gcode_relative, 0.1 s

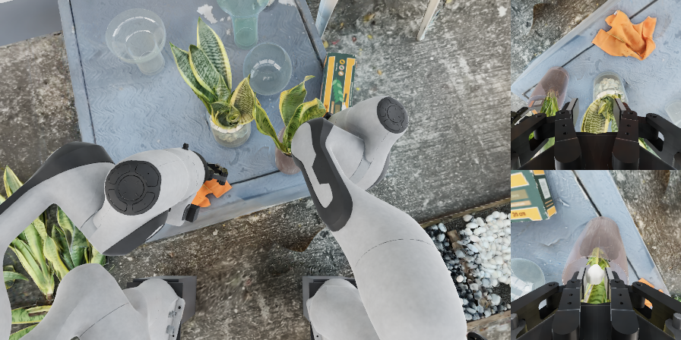R 428 -183 531, 18 29 -94, -95 28 -10, 21. L 321 74 683, 35 -12 -93, 33 95 0, 42. Camera 113 -47 1406, 26 2 -96, 0 -100 -2

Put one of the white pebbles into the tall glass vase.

T1 G91 G1 X0.3 Y1.1 Z-3.1 A0.0 B0.0 C0.0 S0.1
